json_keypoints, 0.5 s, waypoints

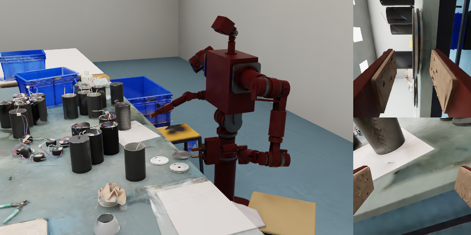R 337 -419 41, 93 0 -38, -13 -94 -31, 74. L 275 148 11, 100 -8 0, 0 0 -100, 29. Camera 948 1740 843, -32 -88 -34, -94 34 0
{"right": {"points": [225.7, -418.4, 86.6, 342.8, -374.3, 55.8, 330.9, -462.9, 26.9]}, "left": {"points": [155.3, 157.8, 11.1, 274.9, 148.4, -13.7, 275.0, 148.3, 35.2]}}

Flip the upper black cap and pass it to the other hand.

{"right": {"points": [225.8, -418.4, 86.9, 342.9, -374.4, 55.8, 330.8, -462.9, 26.9]}, "left": {"points": [163.4, 156.7, 10.6, 283.0, 148.0, -14.2, 283.2, 147.9, 34.4]}}
